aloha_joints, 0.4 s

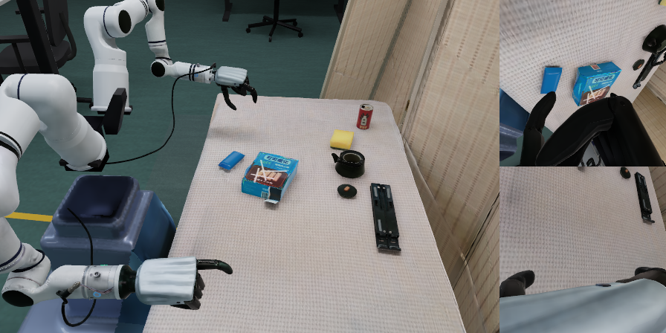R joints 2 -66 4 -88 -92 85 9, 318 -394 189, 44 60 -67, 87 -10 48, 105, tips -16 67 146, -16 160 147, -28 76 93, -40 83 74, -56 82 64. L joints -12 -65 -2 -99 84 79 19, 358 357 165, 35 -50 -79, 89 -10 45, 69, tips 26 80 134, 38 137 147, 35 79 83, 45 82 66, 66 81 64. Camera 428 -874 854, -3 79 -62, 100 4 0
[-0.214, -1.136, -0.043, -1.724, 1.460, 1.379, 0.336, 0.68, 0.026, 0.080, 0.134, 0.038, 0.137, 0.147, 0.035, 0.079, 0.083, 0.045, 0.082, 0.066, 0.066, 0.081, 0.064, 0.039, -1.150, 0.064, -1.537, -1.611, 1.488, 0.162, 1.00, -0.016, 0.067, 0.146, -0.016, 0.160, 0.147, -0.028, 0.076, 0.093, -0.040, 0.083, 0.074, -0.056, 0.082, 0.064]

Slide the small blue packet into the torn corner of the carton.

[-0.296, -1.124, -0.006, -1.785, 1.426, 1.253, 0.461, 0.67, 0.026, 0.080, 0.134, 0.038, 0.137, 0.147, 0.035, 0.079, 0.083, 0.045, 0.082, 0.066, 0.066, 0.081, 0.064, 0.039, -1.150, 0.064, -1.537, -1.611, 1.488, 0.162, 1.00, -0.016, 0.067, 0.146, -0.016, 0.160, 0.147, -0.028, 0.076, 0.093, -0.040, 0.083, 0.074, -0.056, 0.082, 0.064]
